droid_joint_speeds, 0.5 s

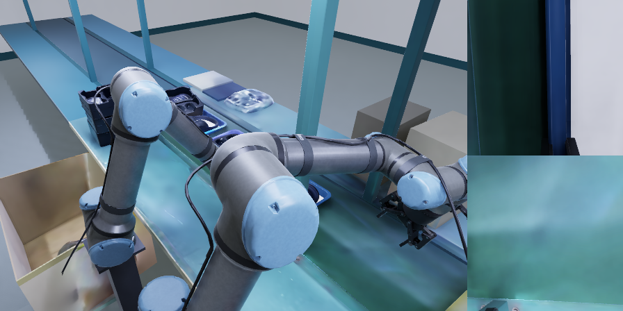R joints -106 -113 -81 -82 112 -10, 594 -415 223, 5 37 -93, -13 -92 -38, 87. L joints -102 -112 -122 -16 93 -102, 540 -22 46, 37 0 -93, 93 1 37, 11. Camera -140 -644 905, 51 65 -56, 79 -62 0

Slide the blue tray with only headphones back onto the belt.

[0.00, 0.00, 0.00, 0.00, 0.00, 0.00, 0.00, 0.02, -0.06, 0.09, -0.03, -0.01, 0.03, 1.00]
